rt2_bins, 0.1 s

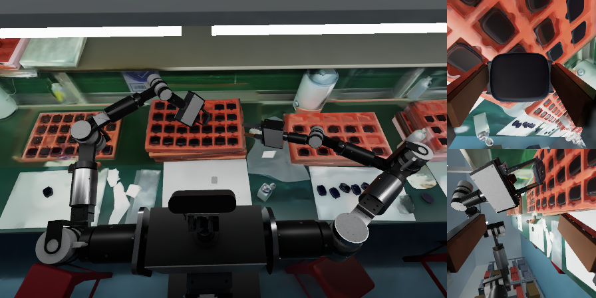R 476 -163 319, 34 92 -20, -7 -18 -98, 64. L 599 26 237, 19 -48 -86, 76 -49 44, 52. Camera -146 -42 1271, 49 -2 -87, -3 -100 1

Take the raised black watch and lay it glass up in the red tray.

0 128 128 128 128 128 128 33 138 128 124 146 114 114 114
